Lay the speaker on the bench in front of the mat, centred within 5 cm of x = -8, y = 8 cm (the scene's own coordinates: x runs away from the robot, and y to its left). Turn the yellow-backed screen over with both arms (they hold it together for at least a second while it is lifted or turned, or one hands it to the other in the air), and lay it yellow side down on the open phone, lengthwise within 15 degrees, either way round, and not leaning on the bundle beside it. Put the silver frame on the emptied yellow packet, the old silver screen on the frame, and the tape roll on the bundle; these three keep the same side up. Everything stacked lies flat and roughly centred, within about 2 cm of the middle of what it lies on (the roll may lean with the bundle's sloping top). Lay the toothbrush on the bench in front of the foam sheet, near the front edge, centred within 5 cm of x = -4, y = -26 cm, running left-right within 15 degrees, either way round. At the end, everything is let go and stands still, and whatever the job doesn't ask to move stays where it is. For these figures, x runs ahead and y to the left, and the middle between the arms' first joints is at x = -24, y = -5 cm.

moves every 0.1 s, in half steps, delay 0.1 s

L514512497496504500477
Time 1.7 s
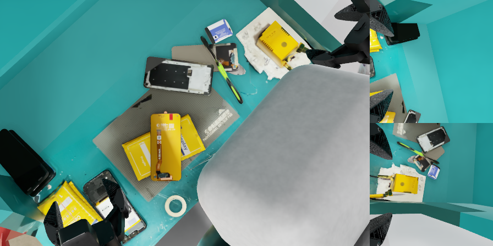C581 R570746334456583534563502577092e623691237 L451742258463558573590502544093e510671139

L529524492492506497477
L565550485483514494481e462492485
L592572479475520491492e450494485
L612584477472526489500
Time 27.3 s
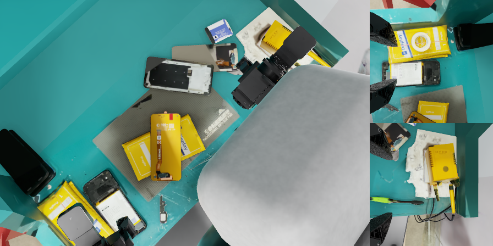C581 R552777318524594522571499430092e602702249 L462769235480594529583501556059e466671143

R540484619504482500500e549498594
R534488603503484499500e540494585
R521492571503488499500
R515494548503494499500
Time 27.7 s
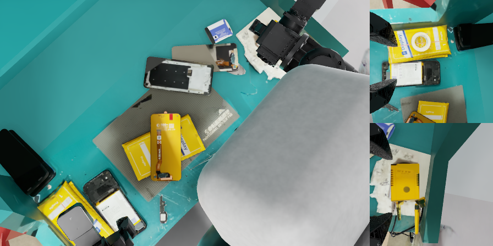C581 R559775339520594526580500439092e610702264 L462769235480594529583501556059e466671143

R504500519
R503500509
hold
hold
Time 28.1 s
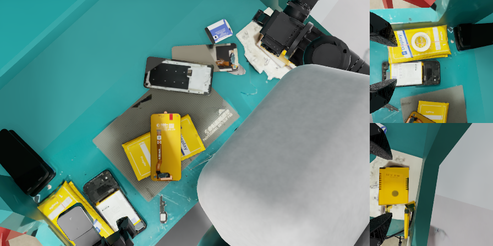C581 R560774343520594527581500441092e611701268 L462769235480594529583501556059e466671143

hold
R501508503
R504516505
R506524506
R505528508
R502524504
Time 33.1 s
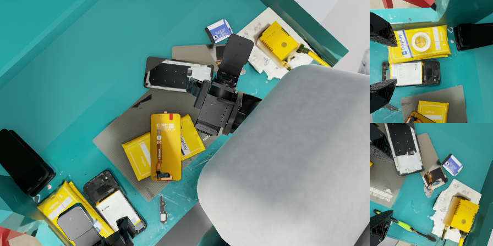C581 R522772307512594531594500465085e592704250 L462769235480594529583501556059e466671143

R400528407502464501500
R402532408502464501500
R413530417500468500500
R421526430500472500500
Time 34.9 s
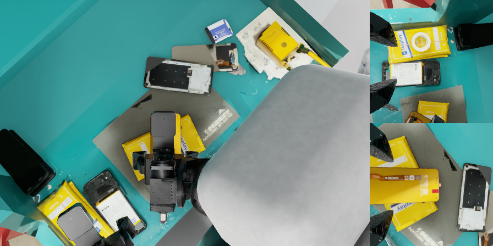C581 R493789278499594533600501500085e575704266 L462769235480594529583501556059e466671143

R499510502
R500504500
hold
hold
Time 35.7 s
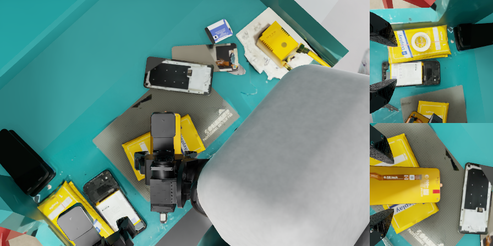C581 R492791278499594534600501501075e574704268 L462769235480594529583501556059e466671143

R503502499501500498485
R502500501500500500485
R500500500500500500485
hold
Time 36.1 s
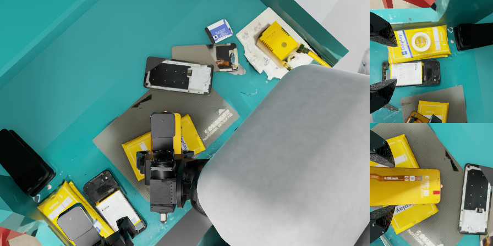C581 R492791278499594534600501501070e574704268 L462769235480594529583501556059e466671143

hold
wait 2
R501492498 L500500500500500500531
R501484498 L500500500500500500531
R499456502500496504490 L500500500500500500524
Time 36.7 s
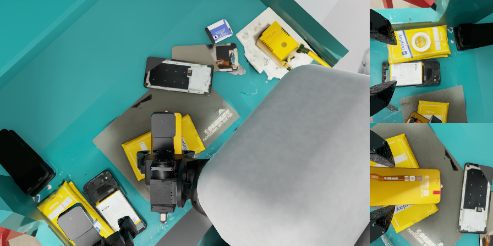C581 R493790279499594534600501500070e576704270 L462769235480594529583501556081e466671143

R498434503499494509490 L500500500500500500509
R496436509496486528490
R497448512495480544490
R511460516494476551490
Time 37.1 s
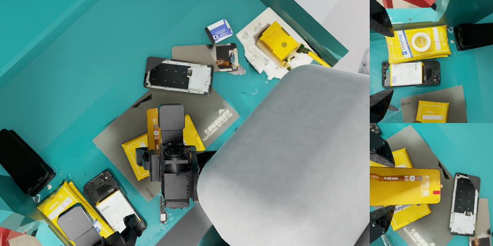C581 R492779280484593532599515508070e586704275 L462769235480594529583501556091e466671143

R507460514491474554490
R513462520492474552490 L508496517508502491500
R511460524494474553490 L514492533516506482500
R511462524494474553490 L521480564532508468500
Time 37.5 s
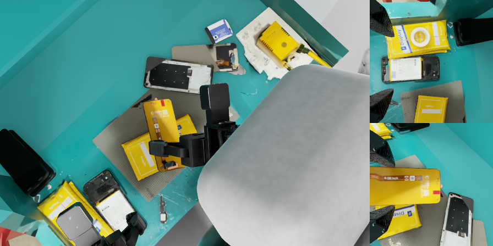C581 R492772283443580520582552523070e611698285 L464768238486593533584493555091e465671143

R513464525495474552490 L531470589547510457500
R511464526495476552490 L532464602553512451500
R513468528494476551490 L534468603554512449500
R513468528494476551490 L532466609556512446500
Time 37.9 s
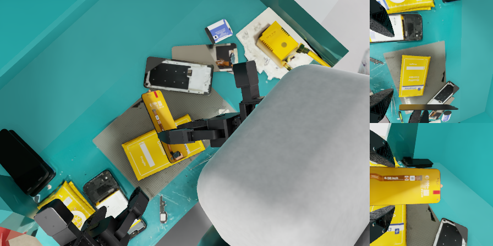C581 R493763286414551502549581533070e624689293 L473761257519575563578449537091e462670145

R512468534495476552490 L539468609556512446500
R509468534497476553490 L537470612556512446500
R507468533497476553490 L545468615557512444500
R505472529498478544490 L537472605550510452500
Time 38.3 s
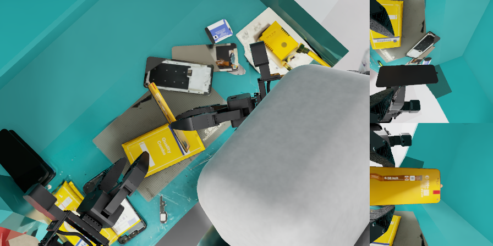C581 R496755290402513482507594533070e623688297 L481752279549529582551414500091e462684158

R501476527497482538490 L537476598545510456500
R498482522497488527490e453524496 L524486570530508469500
R496492514499494516490 L516494549517504480500
R497494512500498507490 L505498522507502493500
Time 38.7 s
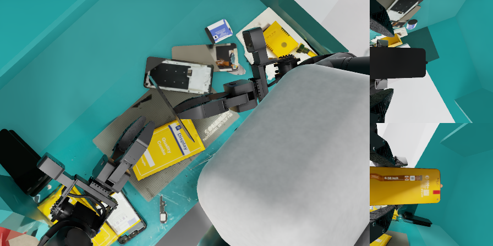C581 R496750294405489471480593530070e613693297 L488747295557490582524407472090e466698179

R500498504 L503500509
R498496503
hold
R497496501
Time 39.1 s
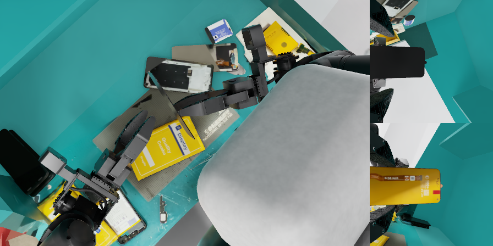C581 R496750295405488470478593530070e612693297 L488747297557488581523407470090e467699182

R497496501
R497496501
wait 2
L507500504
L512502508
L525500516501504498500
L534500524
L533498523
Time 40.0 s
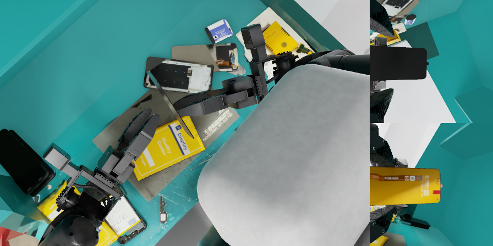C581 R496750295406487470478593530070e612693297 L492747300559488580522407470090e468700184

L527500517
L516500513
L511498509
L504500505
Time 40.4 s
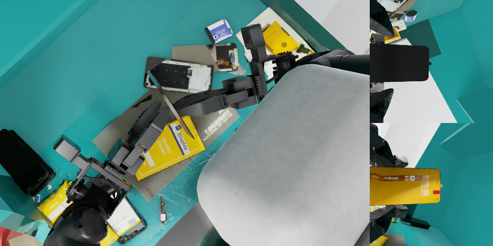C581 R496750295406487470478593530070e612693297 L495747302559487580521407470090e469701186

hold
hold
hold
L502500501502500501465
L502500501500502500465
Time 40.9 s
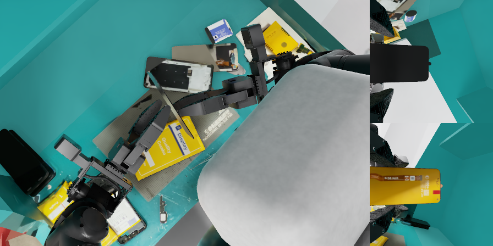C581 R496750295406487470478593530070e612693297 L496748302559487580522407469088e470701186

L502498501500502500470
L500500500500500500485
L501500498500500500485
L501500498500500500485
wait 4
R501500498500500500520
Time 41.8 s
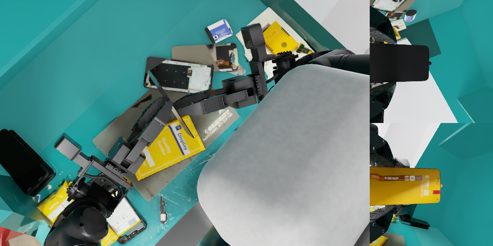C581 R496750295405487470478593530070e611693297 L496747303559487580522407469070e469701187

R503500499500500500520
R503502499500500500517 L498500499
R503504502500502500508
R518504512 L488500492
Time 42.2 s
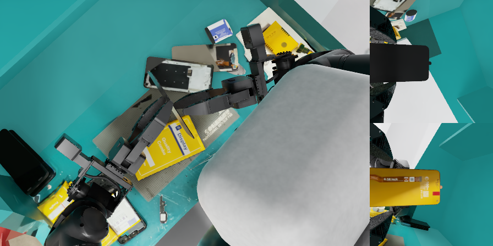C581 R496749295406487470477593530088e612693298 L496747302559487580522407469070e469701186

R534504522501500498500 L480500487
R532520539515496484500 L459508471493496507490
R522530550529492474500 L446514455484494514490
R499536554544488464500 L447524442471490526490
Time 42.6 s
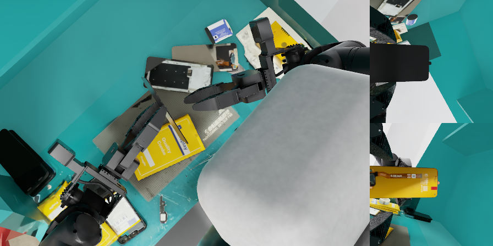C581 R501753299406496467484592536089e615690301 L491749298559492581525407473070e467699182

R483548549554484454500 L457532441462488537490
R475544546556480453500 L467530436457488541490
R473540549558480454500e482474543 L467530436457488541490
R471542548559482453500e466484535 L469528437457488541490
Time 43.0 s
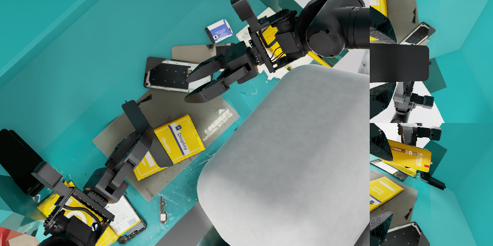C581 R500766308417542463507574567089e615682311 L483757287548531582550414503070e464690165

R466536552557484456500 L469530437457486541490e511466445
R465534551557482456500 L470528440457486541490e520478458
R467540548556480453500 L469528442457486541490
R467534540550482459500 L471526445460486541490
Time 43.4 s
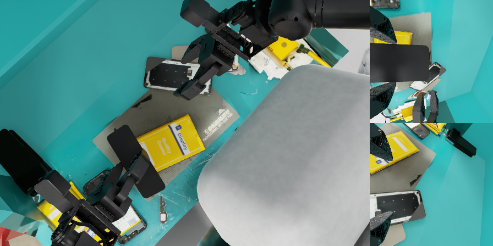C581 R497777318444580480517535592089e604681317 L475766273524569568572440536070e465684155

R469530537544484464500 L474528445458488539490
R484522525530490476500e426512493 L476530444456488538490
R485512516519494486500e453512488 L478530450458486539490
R497508512507500493500 L478540457468488532490
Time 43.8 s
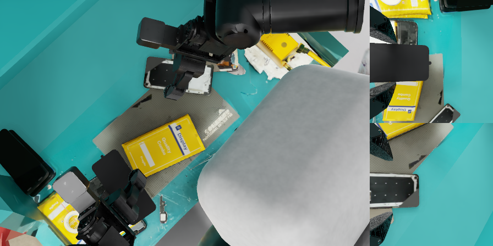C581 R492783323464593499512505599089e586682319 L468773260492591542580480557070e470686155

R496500502 L481550464476492523490
R500498507 L479562474485496512490
R498498506 L488566490
R498498506 L492554495
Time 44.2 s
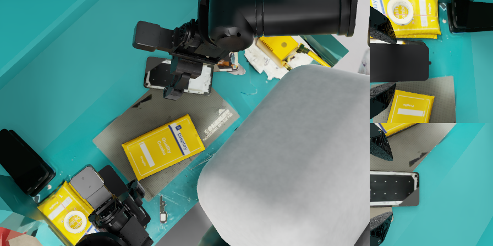C581 R492784323466594501512504599089e584683318 L463785253478594528578500562070e474691160

R498498506 L498542496
R497498505 L501524503
R498498503 L499512502
L500504504
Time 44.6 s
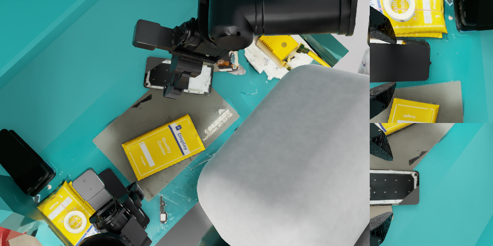C581 R492784324466594501512503599089e584683318 L462791252478594527578500562070e475692161

L501502503
L500500504
L500500504
L500500504
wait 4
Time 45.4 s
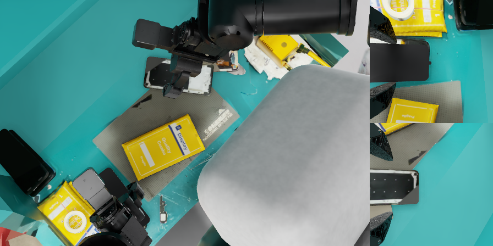C581 R492784324466594501512503599089e583683318 L463791252478594527578500562070e475692161

hold
R500510500 L500498500500500500514
R502518501 L500496500500500500506
R506536502 L500474500500500500505
R507548500 L499452497
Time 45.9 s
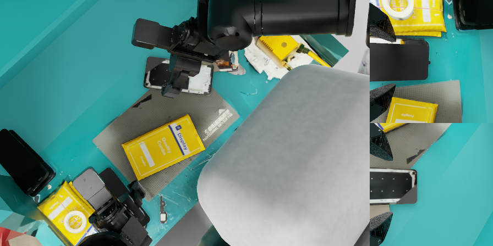C581 R491785325465594501513503599089e583683318 L463790253478594527578500563077e474692161

R510544495 L502422482500504500500
R510534495 L509404468500506500500
R508524495 L518406450499510502500
R506518494 L525416440499512502500
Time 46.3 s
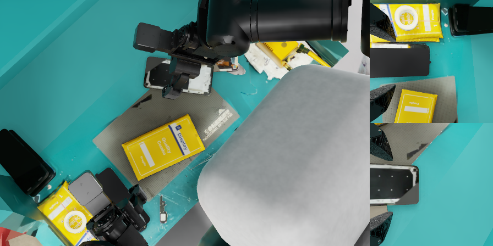C581 R491792325466594501513503599089e581685316 L465775249480594528580499560077e473687154

R506512494 L521444449499510502500
R505508496 L511464464499506502500
R507506497 L505482482
R507506497 L500494493
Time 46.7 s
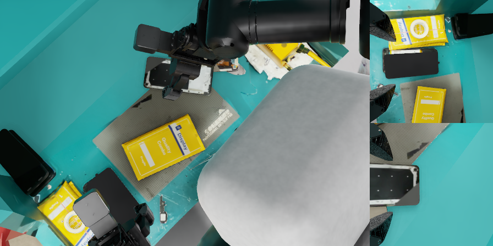C581 R491793325466594501513503599089e580685316 L469764241481594529583500556077e471678146

R505504496
R505504496
R505504496 L497500498
R504504498
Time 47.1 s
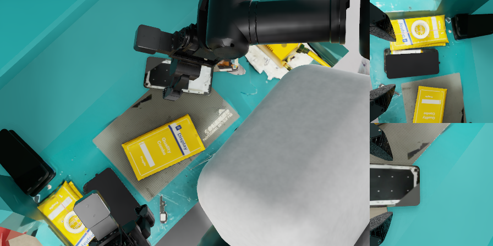C581 R491793325466594501512504599089e580685315 L469764240481594529583500556077e471677145

hold
hold
hold
R502500501500500500471
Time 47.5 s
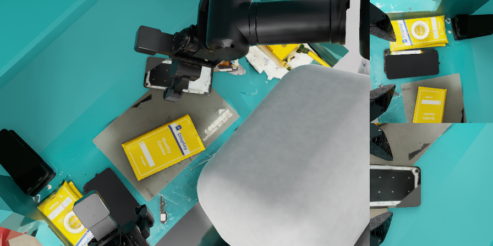C581 R492793325466594501512504599089e581685315 L469764240480594529583500556077e471677145

R502500501500500500471
R500500500500500500476
R498500499500500500485
R500500500500500500484
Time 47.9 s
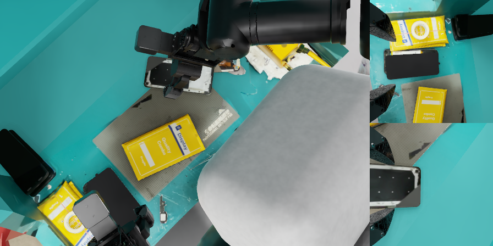C581 R492793325466594501512503599077e581685315 L469764240480594529583500556077e471677145

R500500500500500500484
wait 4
R500490500
R500478500
R492460476501492503490
R483450453501482503490
